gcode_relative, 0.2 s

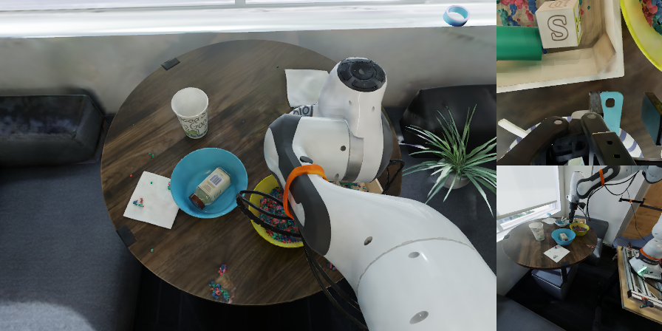R 661 -154 73, 11 3 -99, -16 99 2, 36. Camera 275 -13 796, 46 1 -89, 1 -100 0

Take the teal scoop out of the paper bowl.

G91 G1 X0.8 Y0.5 Z-5.4 A0.0 B0.0 C0.0 S35.8
